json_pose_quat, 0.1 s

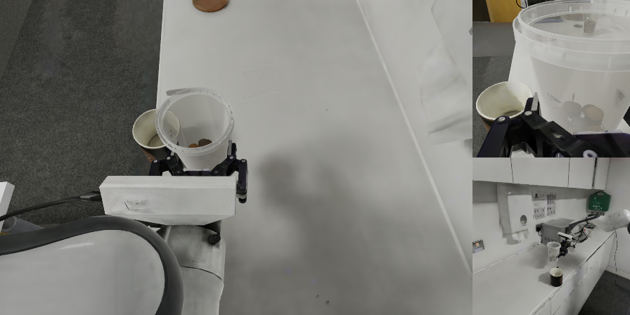R 708 198 150, 9 96 -28, 100 -9 3, 81. Camera 745 -30 546, 3 45 -89, 100 -7 0
{"arm": {"position": [0.708, 0.198, 0.150], "rotation": [0.397, -0.583, -0.547, -0.452], "gripper": 0.081}}

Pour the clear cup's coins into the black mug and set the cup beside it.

{"arm": {"position": [0.738, 0.234, 0.155], "rotation": [0.347, -0.534, -0.597, -0.488], "gripper": 0.040}}
